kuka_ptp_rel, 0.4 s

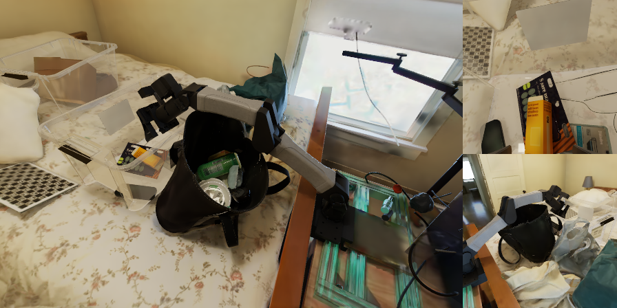R joints 4 153 155 -42 0 9, 654 50 192, 76 5 -65, -4 -99 -12, 74. Camera 132 553 677, 31 -71 -63, -90 -44 6

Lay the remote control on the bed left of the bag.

PTP_REL {A1 0.00, A2 0.10, A3 0.33, A4 -0.17, A5 0.00, A6 0.00}
GRIP(73.3)
